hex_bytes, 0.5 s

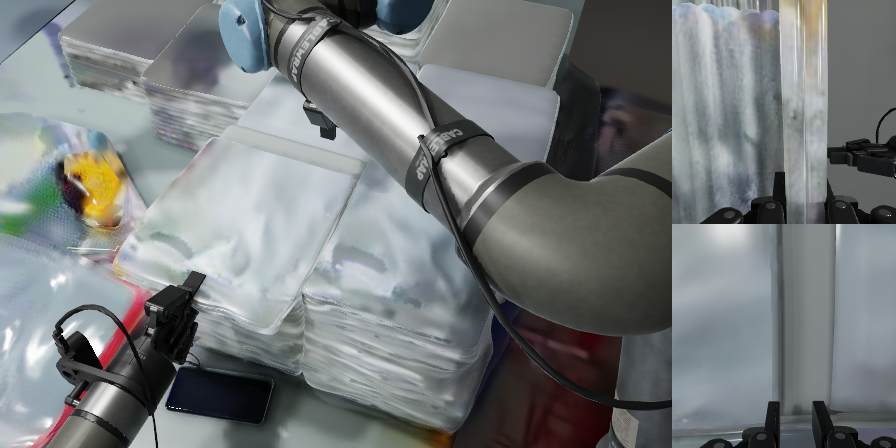R -6 658 748, 0 100 0, 37 0 93, 24. L -184 743 525, 37 0 93, 0 -100 0, 21. Camera 971, 0 76 65, 100 0 0

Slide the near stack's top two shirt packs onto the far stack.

1945CB81C8057F983B00A81F9777FC80380081BFEB
